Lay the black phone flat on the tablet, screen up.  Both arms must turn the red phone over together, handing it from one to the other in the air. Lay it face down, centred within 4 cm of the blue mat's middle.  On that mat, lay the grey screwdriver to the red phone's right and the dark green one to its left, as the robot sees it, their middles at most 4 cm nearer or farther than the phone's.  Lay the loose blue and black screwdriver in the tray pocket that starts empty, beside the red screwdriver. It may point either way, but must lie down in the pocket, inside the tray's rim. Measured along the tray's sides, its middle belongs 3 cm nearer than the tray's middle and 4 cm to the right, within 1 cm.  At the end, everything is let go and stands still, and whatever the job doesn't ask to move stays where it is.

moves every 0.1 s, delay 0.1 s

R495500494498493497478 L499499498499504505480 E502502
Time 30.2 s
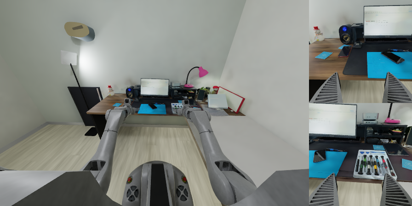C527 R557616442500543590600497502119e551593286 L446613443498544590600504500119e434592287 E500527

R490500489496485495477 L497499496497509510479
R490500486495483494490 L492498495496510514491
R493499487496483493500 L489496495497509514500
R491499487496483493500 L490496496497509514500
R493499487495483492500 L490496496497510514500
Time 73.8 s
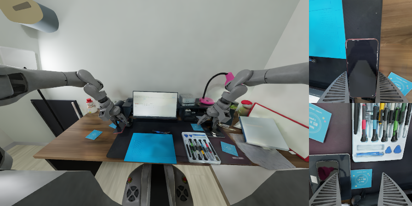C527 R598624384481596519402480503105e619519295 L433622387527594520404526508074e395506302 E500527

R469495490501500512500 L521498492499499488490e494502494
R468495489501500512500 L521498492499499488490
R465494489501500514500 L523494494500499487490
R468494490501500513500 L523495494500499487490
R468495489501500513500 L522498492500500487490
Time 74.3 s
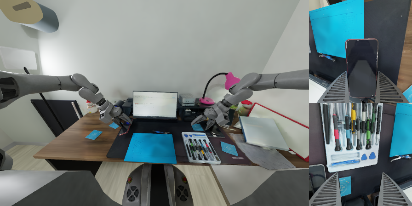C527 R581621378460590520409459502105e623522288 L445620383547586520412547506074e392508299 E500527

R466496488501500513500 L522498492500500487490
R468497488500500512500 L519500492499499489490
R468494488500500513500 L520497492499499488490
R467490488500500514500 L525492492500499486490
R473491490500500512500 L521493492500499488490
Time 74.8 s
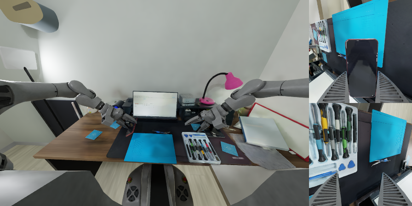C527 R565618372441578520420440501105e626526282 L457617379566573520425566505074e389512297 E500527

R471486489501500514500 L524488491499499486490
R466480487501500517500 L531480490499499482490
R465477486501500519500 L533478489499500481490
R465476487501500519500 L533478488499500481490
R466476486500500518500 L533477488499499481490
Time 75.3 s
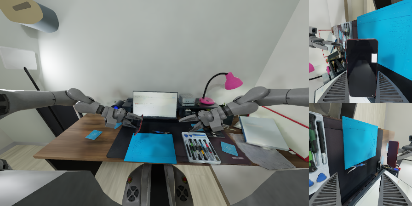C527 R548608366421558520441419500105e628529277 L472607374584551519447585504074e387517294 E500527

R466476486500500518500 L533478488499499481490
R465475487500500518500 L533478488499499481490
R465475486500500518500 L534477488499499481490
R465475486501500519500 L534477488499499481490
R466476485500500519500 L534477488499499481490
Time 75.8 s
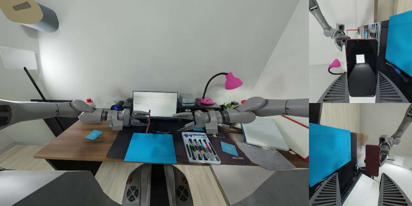C527 R527593358405526520473404498105e628534274 L491593368596517521482598503074e386524294 E500527

R466478484500499518500 L535478487499500480490
R465478484500499518500 L535477487498500480490
R478489490499500511500 L522489491498500489490
R493500495499500503500 L508499495499500497490
R499502499 L501500500
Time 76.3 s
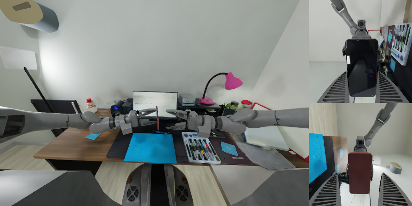C527 R515584353402504519495400497105e628537274 L503584364598494521506600501074e388530297 E500527

R500502499
R500502499
R500502500
R500502500
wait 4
R492501502499500500500
R484501505
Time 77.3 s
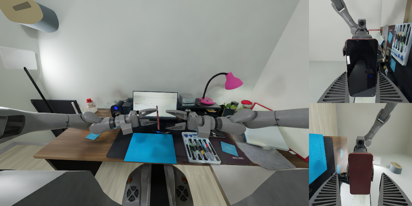C527 R514585353402504519495400498105e628537275 L503584364598494521506600501074e388530296 E500527

R486500503
R488500502499500500500
R488500504
R487500503499500501500
R490499503
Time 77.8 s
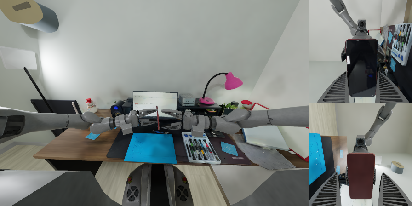C527 R508585355402504519496400499105e627537278 L503584364598494521506600501074e388530296 E500527

R492499502
R492498503
R492498503e498494508
R495498502e498494507
R495494503
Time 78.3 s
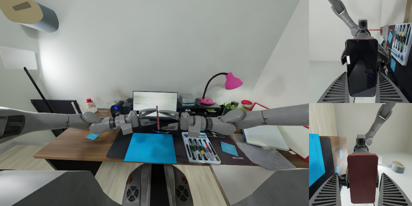C527 R504587355402504519496400500105e626536281 L503584364598494521506600501074e388530296 E500527

R495495503
R495498502
R497499502
R498499501500500500460
R499499501500500500460
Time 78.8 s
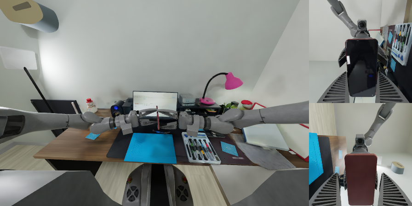C527 R503586356402504519496400500096e625535282 L503584364598494521506600501074e388530296 E500527

R500499501500500500460
R500499501500500499460
R500499501500500499460
R500500500500500500460
hold
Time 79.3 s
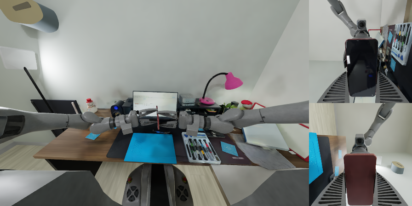C527 R503585356402504519496400500074e625535282 L503584364597494522506600501073e388530296 E500527

hold
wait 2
L500500499500501500526
L500500499500501500526
L501500500500500500523
L500503500501500501505
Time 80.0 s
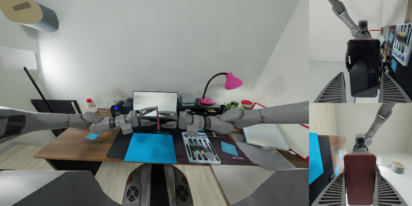C527 R503586356402504519496400500074e625535282 L503584364598493521507600501095e388531297 E500527

L500502501
hold
hold
L488501498
L476502495
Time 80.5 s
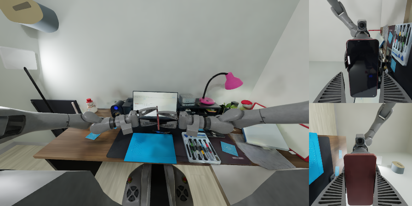C527 R503586356402504519496400500074e625535282 L502584364598494521506600502097e388530296 E500527

R497508499499500492490 L470502494
R495516498499500484490 L471503495
R495515498500500482490 L472504495499500501500
R496515499501501482490 L472505496499500503500
R496516500501501482490 L472506498499499505500e491498486
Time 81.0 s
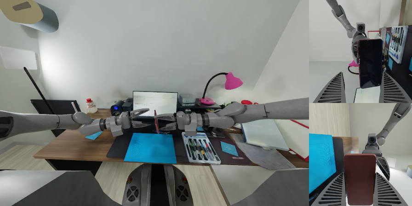C527 R501593354405525518474403501074e626532281 L490585361598495520505600502097e385529292 E500527

R495516500500501482490 L472507499500499507500e491497485
R495516500500501482490 L473516496498500509500
R494517498500501482490e495479514 L475514499499500509500
R494518498500501482490e492477519 L477509502500500509500
R494515500501500481490 L477509502500500510500
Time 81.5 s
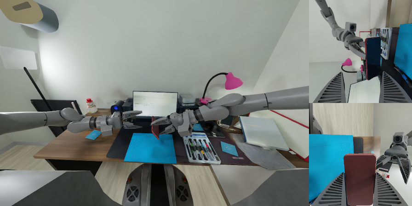C527 R500603353418555519445417502074e625524284 L477590361598508521492600501097e382526287 E500527

R494517498501500481490 L477508501500500510500
R494517498501500481490 L477508501500500509500
R494518498500500481490 L477509502500500509500
R494519498500500481490 L477509502500499510500
R494520497500500481490 L477508502500499510500
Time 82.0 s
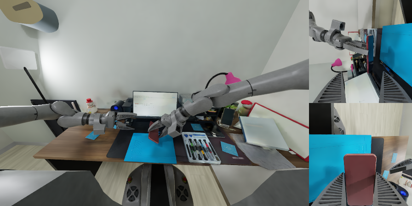C527 R498612352441579519420440503074e616514298 L466595361595524520475597501097e381522284 E500527

R494520496500500481490 L478507500500500509500
R495522495500500481490 L478508501500500509500
R496523496500500480490e451496534 L477509501500500510500
R496522496500500480490e446500531 L477509501500500510500
R496524494499500481490 L478508502500500509500
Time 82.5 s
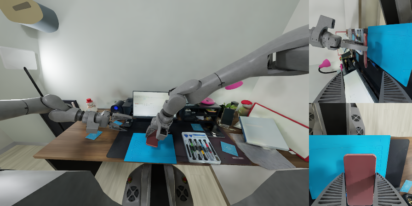C527 R495621351471594520405470503074e595508315 L455600362589540521459591501097e380519281 E500527

R495525495499500481490 L478508502500500509500
R495525495499500480490 L477508501500500510500
R496527496500500487490 L479507501500500509500
R497527496500500494490 L484505501500500507500
R502524498500501496490 L487505500500500505500
